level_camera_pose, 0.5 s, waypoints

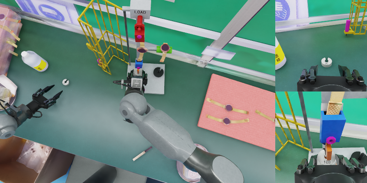R 1 901 324, 4 71 70, 100 0 -6, 45. L -412 953 245, 49 50 72, 83 0 -56, 55. Camera 997, 0 97 24, 100 0 0
R500725331504571570600500494045 L397738311549550572583500444055

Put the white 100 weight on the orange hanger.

R500729331504571570600500494000 L397738311549550572583500444054
